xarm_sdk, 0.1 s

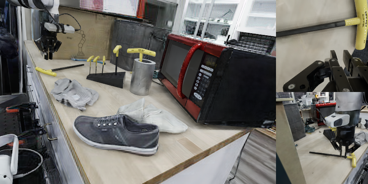R 317 318 67, -3 0 -100, -94 -34 2, 19. Camera 141 -653 306, 60 71 -37, 79 -59 17
arm.set_servo_cartesian([316.7, 317.9, 66.7, 178.6, 0.8, -70.0])
arm.set_gripper_position(184)

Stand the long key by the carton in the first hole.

arm.set_servo_cartesian([279.2, 270.6, 83.4, 179.5, -0.2, -68.1])
arm.set_gripper_position(373)
